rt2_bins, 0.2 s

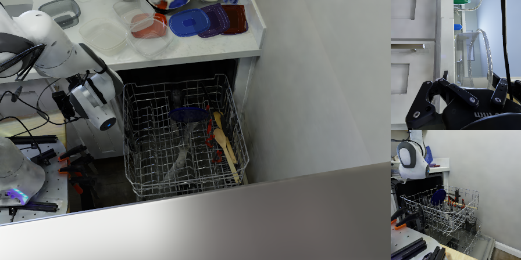R 191 370 27, -43 90 2, 1 -2 100, 88. Camera 481 -606 903, 14 54 -83, 97 -25 0

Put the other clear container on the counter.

0 125 116 128 120 124 124 0
